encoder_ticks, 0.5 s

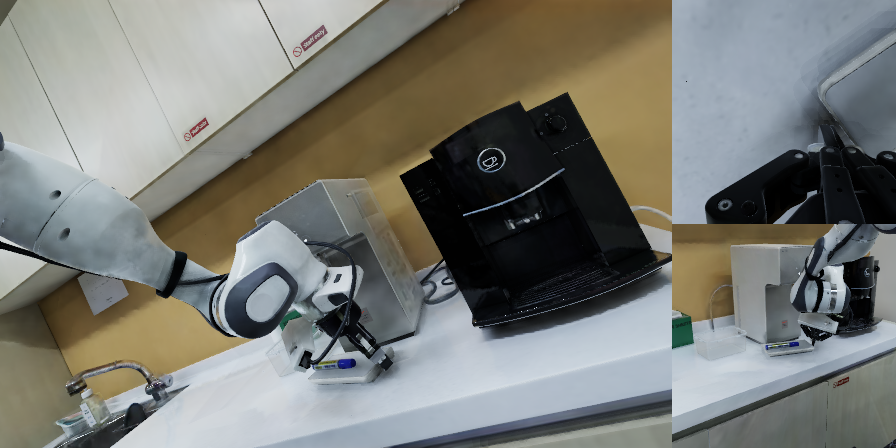R joints 54 29 -52 -131 49 165 21, 601 -46 21, 35 -13 -93, 81 55 22, 0. Camera 35 -305 273, 93 36 3, 34 -83 -45
2663,2377,1460,556,2606,3924,2291,0

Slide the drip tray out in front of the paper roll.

2687,2366,1437,537,2585,3920,2325,0
